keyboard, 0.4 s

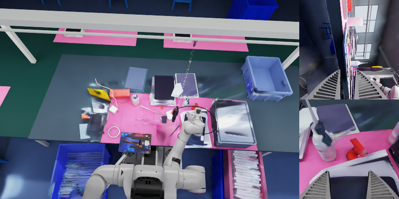R 363 1332 624, 14 75 64, 98 0 -21, 82. L -179 1388 297, 59 2 80, 4 -100 -1, 30. Camera 1400, 1 87 50, 100 -1 0

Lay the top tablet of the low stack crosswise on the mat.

R> x1 L> f5 w6 k1 l1
